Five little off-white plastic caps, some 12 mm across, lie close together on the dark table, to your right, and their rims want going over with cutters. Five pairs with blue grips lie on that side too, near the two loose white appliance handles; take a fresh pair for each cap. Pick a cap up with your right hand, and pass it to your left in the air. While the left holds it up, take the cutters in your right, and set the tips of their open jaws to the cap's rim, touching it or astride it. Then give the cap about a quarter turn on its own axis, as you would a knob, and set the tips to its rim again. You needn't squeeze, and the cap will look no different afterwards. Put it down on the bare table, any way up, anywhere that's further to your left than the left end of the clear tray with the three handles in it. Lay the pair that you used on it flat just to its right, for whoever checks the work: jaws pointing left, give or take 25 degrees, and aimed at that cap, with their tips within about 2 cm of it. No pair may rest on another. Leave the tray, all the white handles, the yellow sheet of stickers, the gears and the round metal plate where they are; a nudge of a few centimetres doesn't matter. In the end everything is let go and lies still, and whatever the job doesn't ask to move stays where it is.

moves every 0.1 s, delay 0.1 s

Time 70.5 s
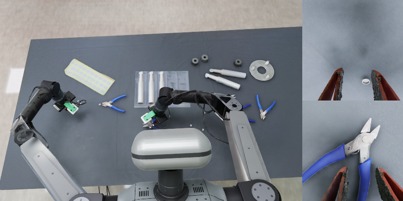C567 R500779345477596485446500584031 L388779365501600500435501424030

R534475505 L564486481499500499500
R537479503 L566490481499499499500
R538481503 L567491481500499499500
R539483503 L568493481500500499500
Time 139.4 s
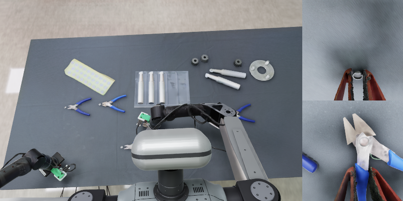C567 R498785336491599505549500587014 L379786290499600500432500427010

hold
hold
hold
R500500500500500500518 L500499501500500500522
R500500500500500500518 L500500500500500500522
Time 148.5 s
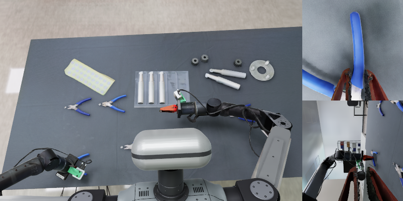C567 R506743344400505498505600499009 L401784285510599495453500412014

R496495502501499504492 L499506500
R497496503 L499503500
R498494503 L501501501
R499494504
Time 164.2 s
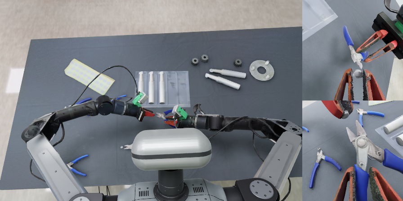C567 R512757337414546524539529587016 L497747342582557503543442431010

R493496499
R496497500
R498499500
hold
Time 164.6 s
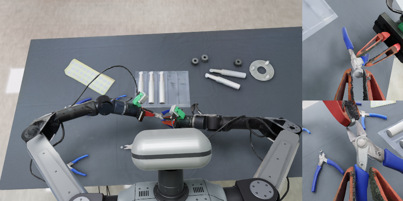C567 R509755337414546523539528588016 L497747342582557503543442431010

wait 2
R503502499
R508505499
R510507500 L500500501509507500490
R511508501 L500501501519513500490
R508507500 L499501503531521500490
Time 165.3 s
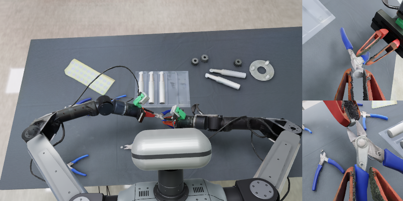C567 R510755336413544522537528588016 L498747342582557502537450422010

R506505501 L499500502541528500490
R504503502 L499500501542529500490
R504503502 L499500501542529500490
R503502502 L499500500542529500490
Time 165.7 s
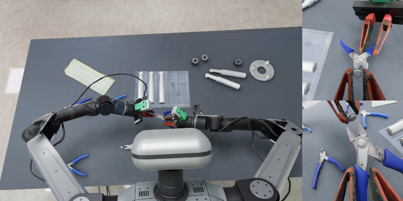C567 R511756336413545522538529588016 L498747342582558502499506400010

R501501501 L499500500541529500490
L499500500531521500490
R499500500 L499500501520514499490
L498500500510507500490
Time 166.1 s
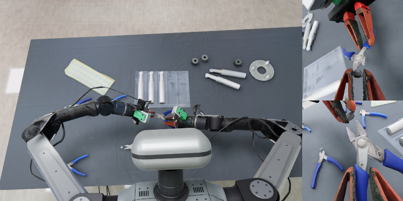C567 R511756336413545523538529588016 L498746342582558503467551421010

hold
L498501501
L499501501
hold
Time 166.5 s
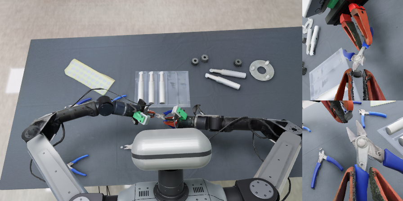C567 R512757336414545523538529588016 L498746342582558503461558428010

hold
R497498500
R494495500
R493494500
R492493499
R494494499
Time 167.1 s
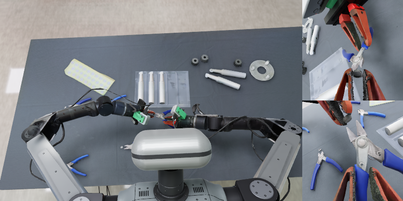C567 R511756337414546524539529587016 L498746342582558503462558428010

R495495499
R496496499
R497497499
R498498499
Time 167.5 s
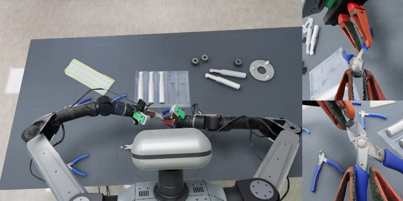C567 R510755337414546524539529587016 L498747342582558503462558428010

R498498499
R498498499
R499498499
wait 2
R503503500
R506506500
R506513502500500494490 L487500501500500504490
R505518504500501487490 L474500502500500508490
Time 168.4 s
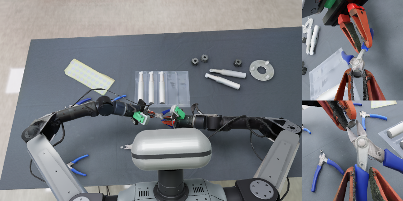C567 R510756337414546523539527588016 L497747342581558502461557428010

R500517505500501485490 L459511506501500523490
R493512504500500486490 L453522508501500536490
R490511504500500486490 L457530508502501539490
R488510504501499486490 L464535507501502539490
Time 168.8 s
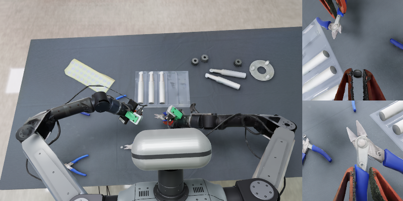C567 R511763339427564525546519587016 L479755343554584502444538426010

R487510504501499486490 L469545505500502536490
R487510504500499486490 L473551504500502534490
R486510505499499485490 L482549499498502522490
R486510505500499485490 L493542498498502511490
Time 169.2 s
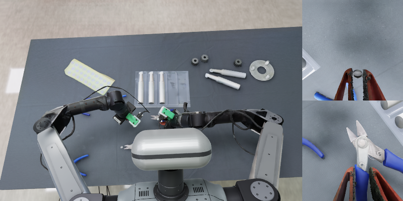C567 R508767339439575525548510587016 L465770346509600502433508426010

R486508504500498488490 L495531499499500504490
R488508502499498491490 L496524498
R492507503500499495490 L498515499
R495506503 L500509500
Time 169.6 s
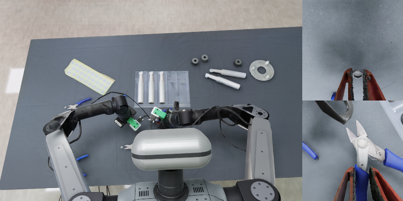C567 R504771341454585524547501588016 L462784345500600500432500426010

R499505501 L502504500
R501504501 L502501500
R502503501 L502500500
R502503502
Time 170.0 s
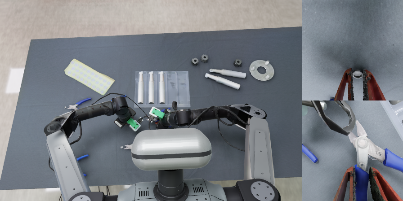C567 R502771341454585524547500588016 L462786345500600500433500426010

R502503501
R502502501
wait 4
L500500500500500500514
L500500500500500500513
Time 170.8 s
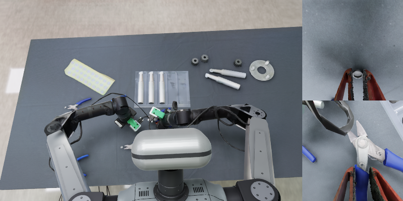C567 R503772341454586524547500588016 L463786345500600500432500426011

L500500500500500500510
hold
hold
hold
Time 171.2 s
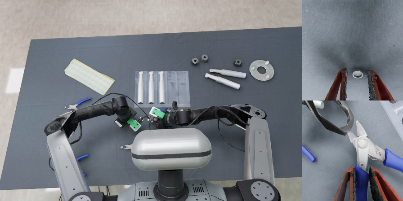C567 R503772341454586524547500588016 L463786345500600500432500426022

hold
R494501500 L496486500
R489502500 L491472500
R479504499 L469458502
R472504498 L447453503
R468505497 L430458503
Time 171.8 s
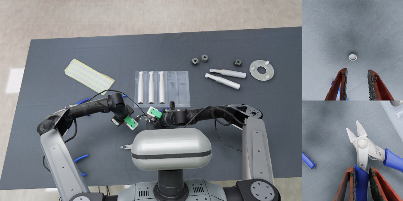C567 R499774342455586525547499588016 L458775345502600500431501428022

R468506496 L425464502
R469509496 L423471500
R470510496 L422475500
R475511496 L434481500500497501500
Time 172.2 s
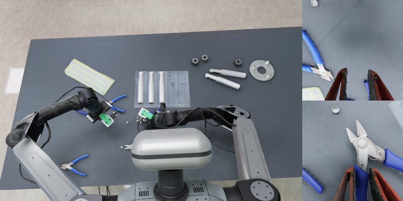C567 R490776342455586525547499588016 L434763345500600500430500429022

R480511496 L445486500500497501500
R488509497 L463491499
R492507497 L474494499
R496503498 L486497499
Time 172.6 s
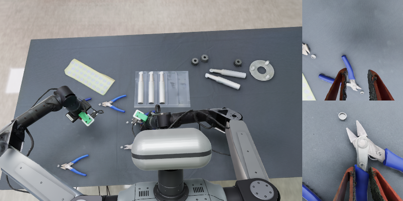C567 R483781341455586524548500588016 L413758344499600500430500428022

R497500499 L494498499
R497499499 L499499499
R497499499
R497499500
R497498500
R498499499
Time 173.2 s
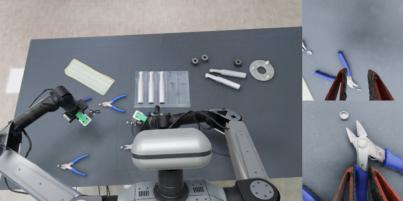C567 R483782340455586524548500588016 L410757344499600500431499428022

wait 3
R496502500
R493506501500501499490
R492507501
R493507499
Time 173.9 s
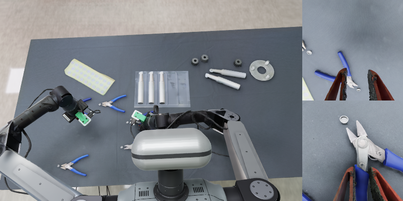C567 R481783341455586525548500588016 L410757344499600500431500427022

R497506499
R500505500
R500503500
hold
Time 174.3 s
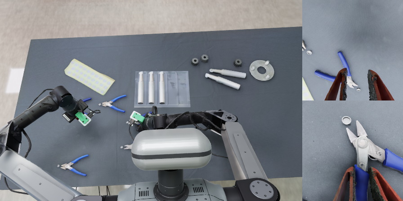C567 R480785341456586525548500588016 L410757344499600500431500427022

hold
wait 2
R501500500500500500517
R501500500500500500517
R501500500500500500513
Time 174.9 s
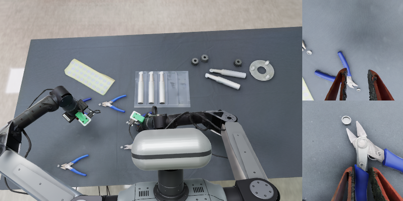C567 R479785341456586525548500588024 L410757344499600500431500427022

hold
hold
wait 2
R505488500
R511476500
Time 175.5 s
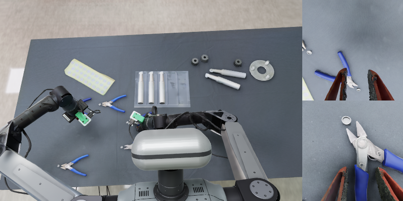C567 R480784341456586524548500588031 L410757344499600500431500427022

R532465502
R552461505
R568467507
R575473509
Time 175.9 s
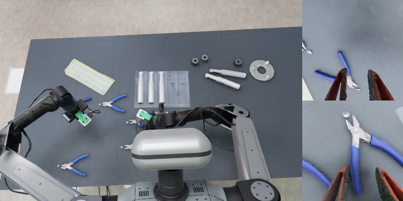C567 R491772339454586523546501589031 L410757344499600500431500427022

R577479507
R577482506
R578484506
R578485506
